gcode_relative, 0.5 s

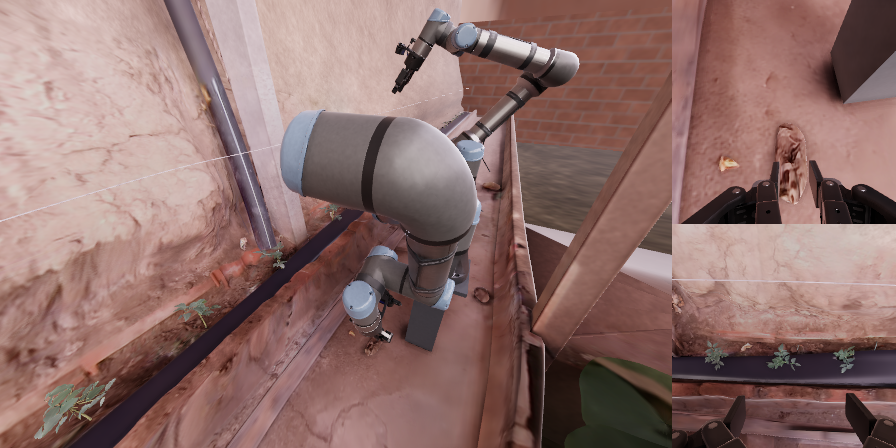R 371 -371 620, 47 -1 -88, -1 -100 1, 88. L 136 433 -29, -5 -42 -91, -99 13 -1, 30. Camera 6 959 690, 39 -77 -50, -89 -46 0

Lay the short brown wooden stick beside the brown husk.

T2 G91 G1 X16.8 Y-5.2 Z0.3 A1.9 B-0.1 C-6.8 S30.4
